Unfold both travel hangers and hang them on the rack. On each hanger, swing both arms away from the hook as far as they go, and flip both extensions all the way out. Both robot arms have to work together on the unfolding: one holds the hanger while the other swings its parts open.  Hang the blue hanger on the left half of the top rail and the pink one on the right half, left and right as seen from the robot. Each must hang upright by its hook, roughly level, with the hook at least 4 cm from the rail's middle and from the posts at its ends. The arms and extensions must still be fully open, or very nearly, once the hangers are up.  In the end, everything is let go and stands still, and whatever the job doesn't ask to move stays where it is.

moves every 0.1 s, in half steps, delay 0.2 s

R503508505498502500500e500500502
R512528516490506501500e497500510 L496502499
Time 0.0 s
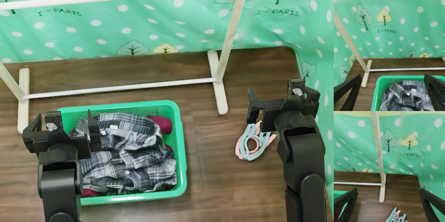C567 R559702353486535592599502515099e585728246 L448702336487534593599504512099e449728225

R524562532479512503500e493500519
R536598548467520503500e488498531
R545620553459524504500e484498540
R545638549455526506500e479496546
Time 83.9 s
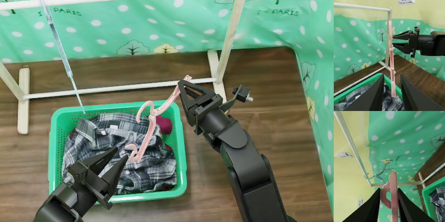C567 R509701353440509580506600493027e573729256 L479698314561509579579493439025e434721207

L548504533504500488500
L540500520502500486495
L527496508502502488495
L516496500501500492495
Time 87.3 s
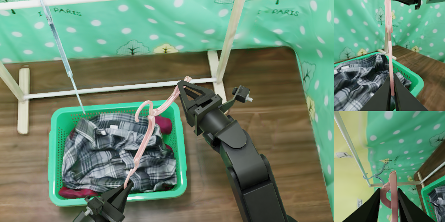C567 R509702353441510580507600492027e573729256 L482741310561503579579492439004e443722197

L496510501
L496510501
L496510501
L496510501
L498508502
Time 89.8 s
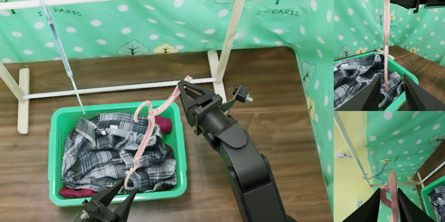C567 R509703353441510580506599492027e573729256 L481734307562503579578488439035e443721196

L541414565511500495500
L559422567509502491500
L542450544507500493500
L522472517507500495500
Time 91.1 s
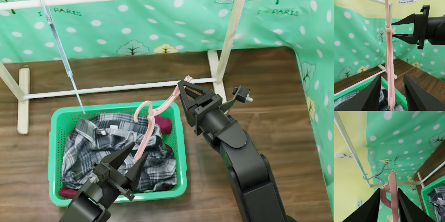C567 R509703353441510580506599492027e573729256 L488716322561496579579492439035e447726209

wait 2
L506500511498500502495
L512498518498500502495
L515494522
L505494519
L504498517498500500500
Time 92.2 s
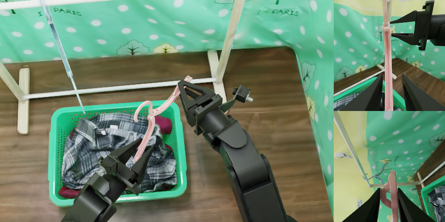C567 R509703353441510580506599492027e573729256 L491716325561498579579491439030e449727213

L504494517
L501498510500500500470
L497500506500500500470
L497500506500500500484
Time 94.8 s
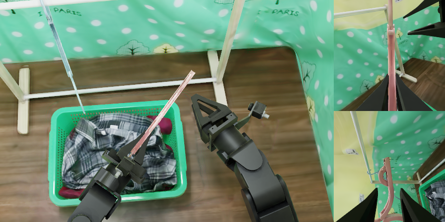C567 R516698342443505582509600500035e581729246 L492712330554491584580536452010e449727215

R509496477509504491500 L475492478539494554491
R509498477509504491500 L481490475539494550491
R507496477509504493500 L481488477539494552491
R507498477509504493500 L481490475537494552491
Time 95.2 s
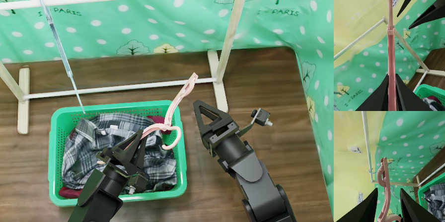C567 R517696338445502584514599506035e583729243 L489707328552482584563574477010e445726214

R508498475509504493500 L481486475539494552491
R509498477509504493500 L483488475537492552491
R509496477509504493500 L485486476537492552491
R506500485503502494500 L487498480520498531491
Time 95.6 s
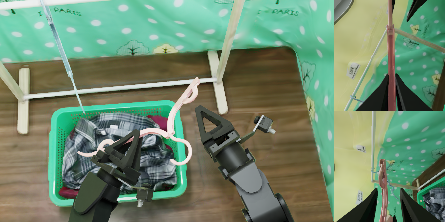C567 R518694335448498585518598513035e585729240 L487702326552475582534594508010e440725213

R503504490 L488512484500504512491
R503502494 L490516488497502508491
R503504496 L490514488497502508491
R503504496 L490516488497502508491
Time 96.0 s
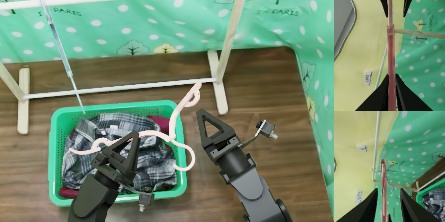C567 R518694333448497586519597515035e586729239 L487700325553472580523596518010e438724213

R503504496 L490514488497502508491
R503504496 L491510493
R502504498 L496502497
hold
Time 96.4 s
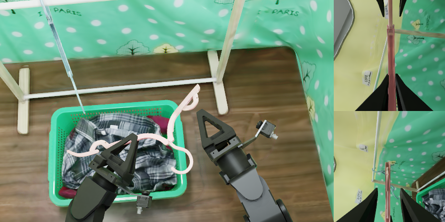C567 R519694333448497586520597515035e586729239 L485701324554475580521596516010e436723212

hold
hold
hold
hold
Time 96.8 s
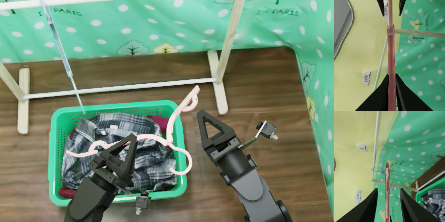C567 R519694333448497586520597515035e587729239 L485701324554475580520597516010e435723212

R493500507500500500492
R486498514500500500492
R482496516500498500494
R484494514
R484498514500498500494
R482502516498498500494
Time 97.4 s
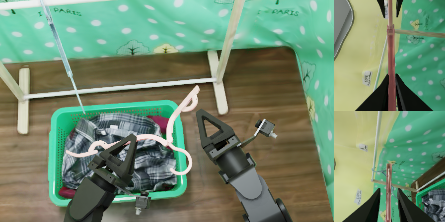C567 R518693334448497585521597516026e586729241 L485701324554475580520597516010e435723212

R479496517
R479496517
R480498513
R486500510500498502492
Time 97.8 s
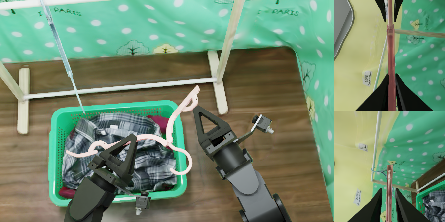C567 R516693336448498585521596516020e585729243 L485701324554475580520597516010e435723212

R489500506500498502492
R491502507498498502489
R493502507498498502492
R493498507500498502494
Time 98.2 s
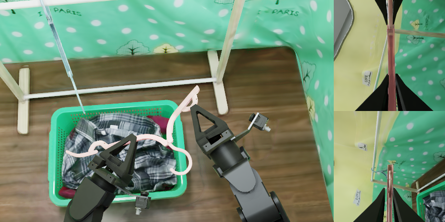C567 R515693336447498585521596515007e584729244 L485701323554475580520597516010e435723212

R493498507
R495498505
R497498504
R498498502
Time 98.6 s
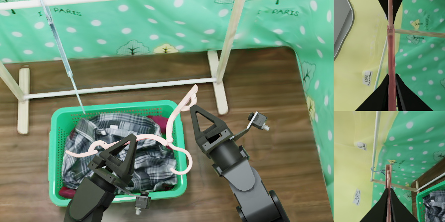C567 R514694337447498585521597515004e584729244 L485701324554475580520597516010e435722212

hold
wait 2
R502498498498488498497 L490500517504514503491
R505498497497476495497 L479500535505530505491
R512496498497472493497 L469498558509532509491
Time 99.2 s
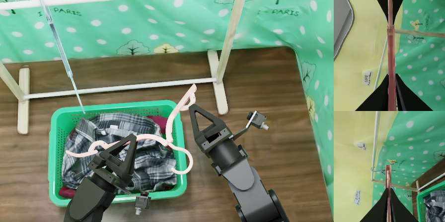C567 R514694337444499583519597514004e585728246 L485702323558474578522596515010e433722215

R514498498495472491497 L472494565509530507491
R512502498495472491497 L478498566505530505491
R511502494495472493497 L480496566507530507491
R509504495495472493497 L484494568507530507491
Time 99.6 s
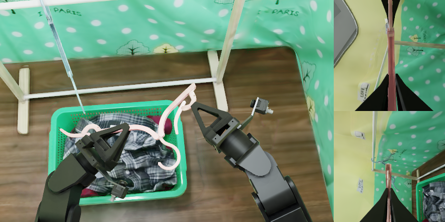C567 R516693338428504570520597515004e593726252 L481701331577473558522596516010e424717229

R509504495495470493497 L488498569505530507491
R505506497497482493517 L493502549501514504491
R501506496499494496517 L498504530
R497508492498498498514 L503506507
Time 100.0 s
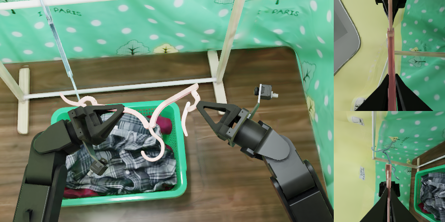C567 R518692338418508556520597516006e600723258 L478699342588475540520597517010e421713244

R501504496 L503502505
R501504496 L501502506
R501504496 L501500504
R501504496 L503498505
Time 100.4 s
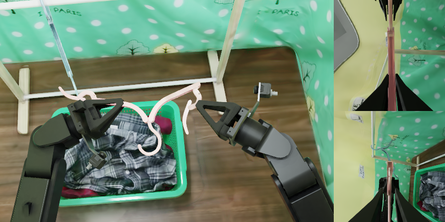C567 R517692337417508556520597516019e601722258 L478700342588475540520597516010e420712246

R492510460504520503505 L498496502
R480516426507538505505 L492498499
R458520383504536513506e422540341 L486500498
R460508387508538513500e416524338 L480498499
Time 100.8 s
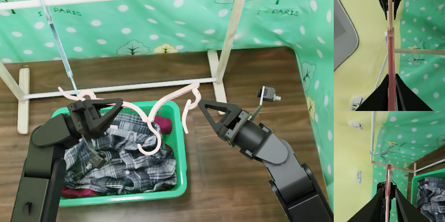C567 R517695333428507569523596516023e597724249 L478700342588475541520597516010e420712246

R477498432503522510500 L482498501
R486502468495500505500 L484500502
R506488503 L486498502
R509490505 L486498500
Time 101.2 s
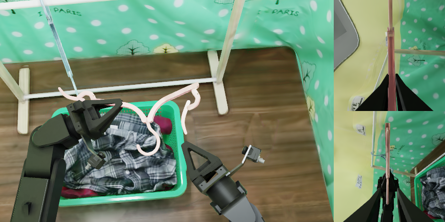C567 R510698317439502579520597514025e586728228 L478700342588474540521597515010e420712246

R509492505 L486498500
R509492505 L486496500
R508494503 L488496500
R504498503 L492496501
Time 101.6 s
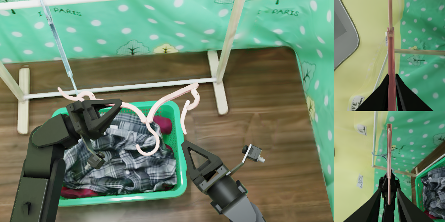C567 R511697318439501579520597514025e587728228 L477700342588475540521597515010e420712246

L496496501
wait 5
R492502511
R485502522500498498500
R480498529
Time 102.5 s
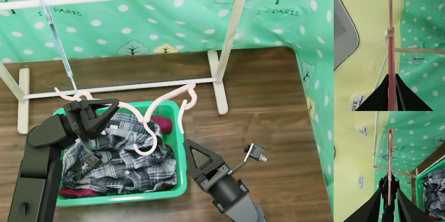C567 R511696319439500580520597515025e586728230 L476700342588475541520597515010e419712246

R478506529498496500500
R474508529496496501500
R477508531496498499500
R483506520498498500495
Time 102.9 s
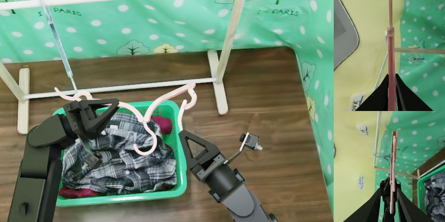C567 R508695324438500578520596517025e585729236 L476700342588475541520597515010e419712246

R491506507498498500495
R494510499496500501492
R496506499498500502492
R496508499498500502492
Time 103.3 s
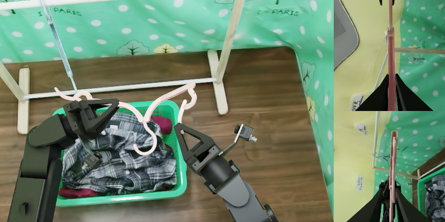C567 R507695326437500577521596517019e583729240 L476700342588475541520597515010e419712246

R496506499498500500494
R496502499498500500495
R496500499500500502495
R496498497502500502495
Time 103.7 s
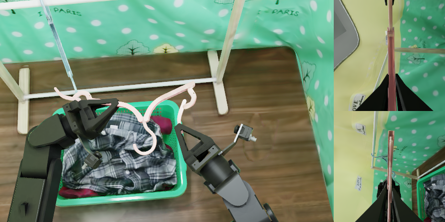C567 R507696327437502578521597515006e583729239 L476700342588475541520597516010e419712246

hold
hold
hold
R533494497498500500506
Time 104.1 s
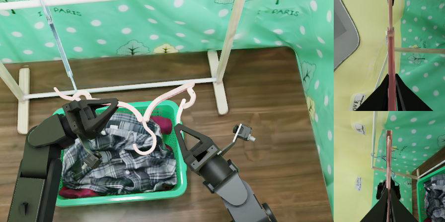C567 R506696327437501578521597515003e584729239 L476700342588475541521597516010e419712246

R567486496
R594476509
R605470529507506497500
R594470550505506497500
R584470563505506495500e531492537
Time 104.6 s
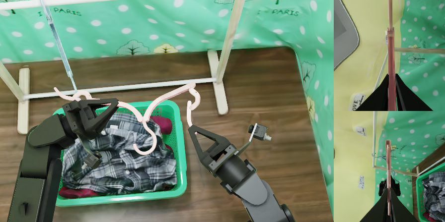C567 R518694327434502575518597513004e590728238 L476700342588475541521597515010e419712246

R570468577507506495500e516494555
R558472585504506499500
R537474594504504499500
R526478597505504497500
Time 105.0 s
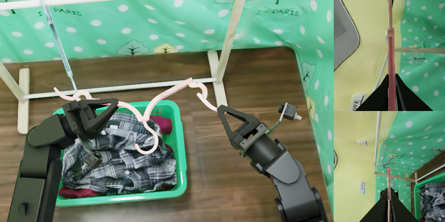C567 R529689339435502576519597514004e594726246 L476700342588475541521597516010e419712246

R502484595
R489490593 L502502498
R465496586 L502502498
R448502579e445490571 L502502498
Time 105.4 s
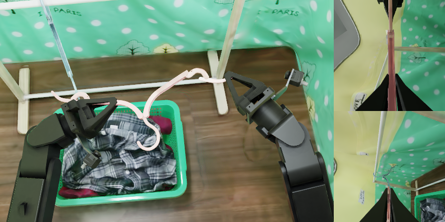C567 R532686356436501577520597516004e592724261 L475699342587474541521596516010e419712245

R457506546e456496542 L504502499
R472506514 L508500497
R484504498498496500525 L510498497
R485502494498496500525 L510498497
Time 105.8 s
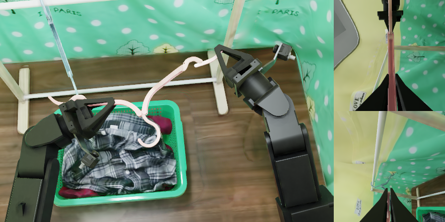C567 R527685367439500579521597516003e586723270 L474700343587475542520597516010e419711245

R490500497500498500517 L508496499
L504494501
L504494501
L502496502
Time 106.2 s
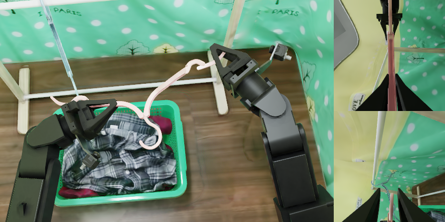C567 R525685366437500578520597516027e586723270 L475700342588475541520597515010e419711245

L502498500
R515500482498496500505
R529500464498492498505
R547500454501494496507
R553496455500494498505
R534492473
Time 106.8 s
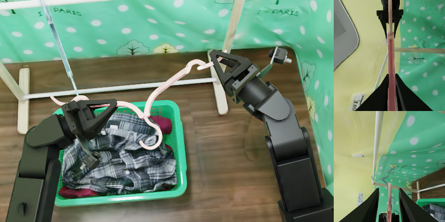C567 R527687361432503574520597515033e589723267 L475700342588475540520597515010e419711245

R519492493
R508496499
R508496499
R506498499
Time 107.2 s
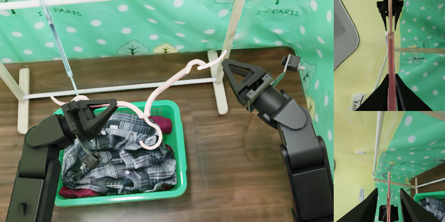C567 R531686357431503572520597515035e594723264 L475700342588475541520597516009e419711245

R506496499
R506498501
R506500501
hold
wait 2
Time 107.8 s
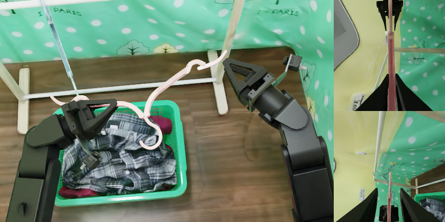C567 R531686357431502573520597515035e594723264 L475700342588475541520597516009e419711245

hold
R485498532496490497495
R471494562495480495495
R493492546497484495492
R516504498496492497492
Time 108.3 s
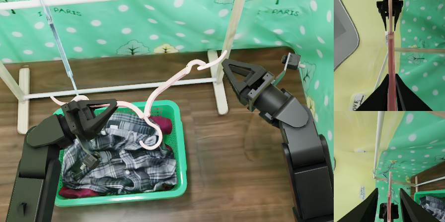C567 R530685361427504568520597516030e595722266 L475700342588475541520597516009e419711245

R515520478
R498506484
R479496503502498502505
R467496516502498502505
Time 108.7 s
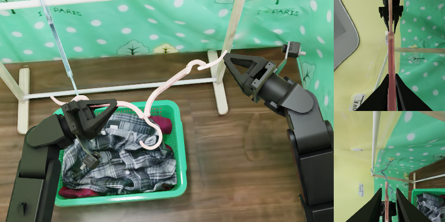C567 R532687361424507565521597514022e597720270 L475700342588475540520597516010e419711245

R473498516500498502492
R478500511500498500492
R489502506498500500492
R489504505498500500493
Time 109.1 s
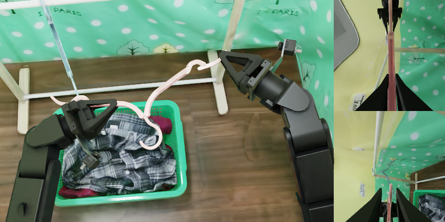C567 R529685362424506565520597516016e596720271 L475700342588475540520597516010e419711245

R491500505500498500495
R489500505500498500495
R493500505500500502495e485504504
R494500501500500502495e486504500
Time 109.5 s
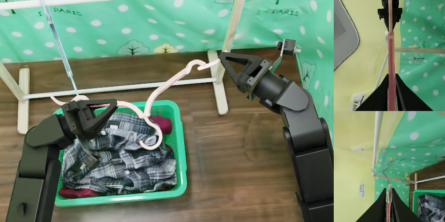C567 R529686362424506565521597515007e596720272 L475700342588475540520597516010e419711245

R494496499
R496498497
R496498497
R480498525500498500506
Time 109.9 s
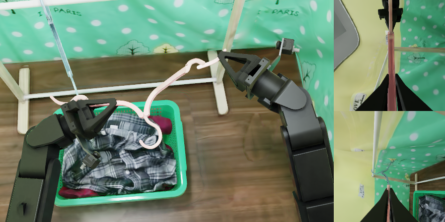C567 R529686363424506565521597515003e594719274 L475700342588475541520597516010e419711245

R464496553
R446500565
R437508558 L504504499
R455510530 L504504499
R472508510 L516500490502508500492
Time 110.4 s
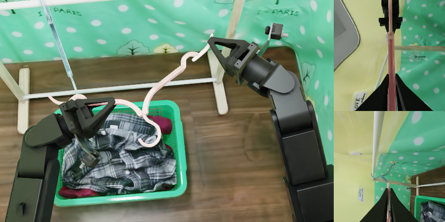C567 R521685373424505565521597516003e590717280 L473700344586475544520597516010e419711245

R486502498500496500525 L524498485502510500492
R486502498500498500526 L524498485502510500492
R492504501498500500517 L515494494
R502504502 L495492503
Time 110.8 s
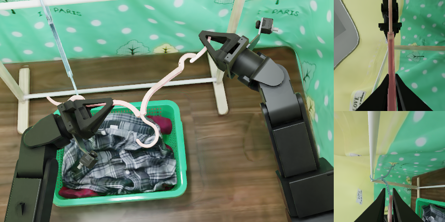C567 R518685374423505564520597516026e587717283 L476701341589476540520597515009e419711245

R506502503 L495494505
R504502503 L497496504
R504502503 L498498502
R522500487500496498505
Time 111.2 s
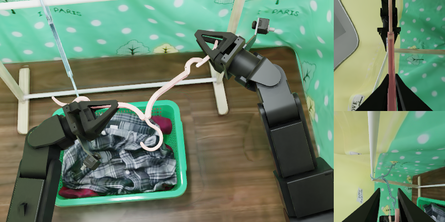C567 R517686374423506564520597515027e587717282 L476701342588476540520597515009e419711245

R538498471498492498505
R552498463498492498507e540506471 L498498502
R556494460500494498505e539508465
R534494473
R516492486
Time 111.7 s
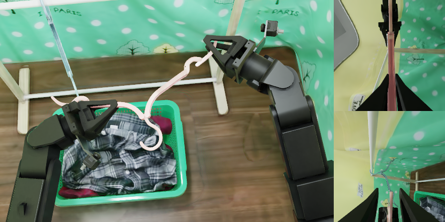C567 R524686369419509559521597514035e591717281 L475701342588475540520597515009e419711245

R505496493
R503496492
R503498492
R503496492
R503500494
